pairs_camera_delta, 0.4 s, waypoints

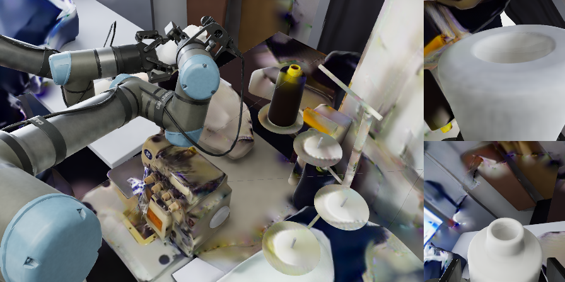R -58 -260 951, -10 -47 88, 70 59 40, 87. L -94 -241 992, 89 -23 41, -31 -94 15, 71. Camera 1014, 5 -67 -74

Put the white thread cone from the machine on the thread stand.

R: position x=-1 y=-4 z=+6 rotation rx=+0.1 ry=-0.1 rz=+0.1 grip=-55 | L: position x=+0 y=+0 z=+0 rotation rx=-0.4 ry=+0.5 rz=-0.1 grip=-39
